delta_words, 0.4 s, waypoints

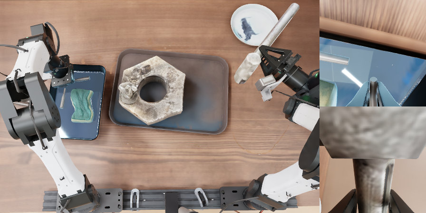R 299 694 382, -72 -1 70, 0 -100 -2, 31. L -311 889 376, 12 99 2, -20 0 98, 8. Camera 913, 0 95 30, 100 -1 0

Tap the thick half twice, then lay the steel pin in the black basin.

R right 1 away 1 tipaway 0 close 31 L left 3 up 8 away 3 tipaway 1 ccw 1 close 8
